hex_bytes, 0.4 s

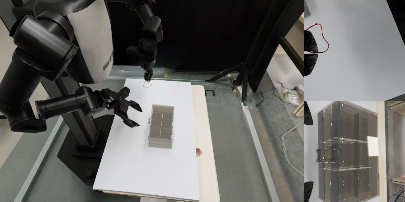R -57 815 589, 74 67 -7, -10 1 -99, 92. L -21 751 840, -1 100 0, 46 0 89, 2. Camera 908, 0 75 67, 100 0 0

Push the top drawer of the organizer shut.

80080080080080080001D7D378F77D7FE7F886BFFF
